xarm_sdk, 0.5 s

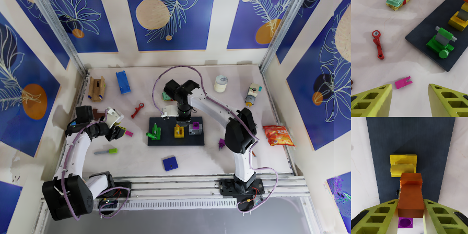R 291 -42 133, 5 5 -100, 100 0 5, 23. L 260 249 144, 48 -54 -70, -75 -66 0, 41. Camera -169 -15 949, 51 1 -86, -2 -100 -2
right.set_servo_cartesian([290.9, -42.3, 133.1, 177.2, -2.8, 89.9])
right.set_gripper_position(215)
left.set_servo_cartesian([260.4, 249.0, 143.6, 179.9, -46.0, -48.4])
left.set_gripper_position(377)

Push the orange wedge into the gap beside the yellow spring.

right.set_servo_cartesian([280.2, -60.7, 139.4, 179.6, 2.6, 89.2])
right.set_gripper_position(0)
left.set_servo_cartesian([260.7, 249.1, 143.8, 179.9, -46.0, -48.4])
left.set_gripper_position(385)
